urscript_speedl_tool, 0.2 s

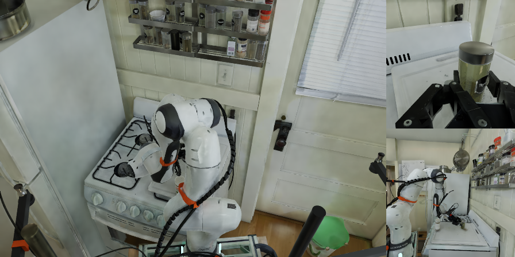R -16 1122 1076, 73 21 64, 66 0 -75, 43. Camera 1236, 0 68 73, 100 0 0

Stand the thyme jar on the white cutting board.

speedl(in_tool([0.002, 0.000, 0.000, 0.00, 0.00, 0.00]), a=5)
rq_move(245)
